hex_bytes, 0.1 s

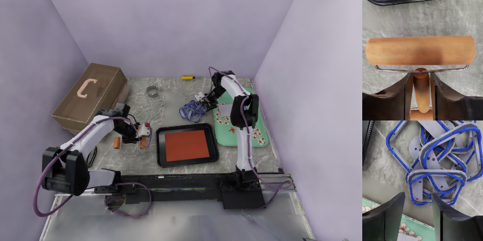R 169 803 563, -53 82 -21, -48 -9 87, 42. L -218 768 330, 45 89 2, 6 -1 -100, 23. Camera 862, 2 86 50, 100 -2 0

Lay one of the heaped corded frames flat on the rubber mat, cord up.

7E47F7820800800800880800800800800800800FFF
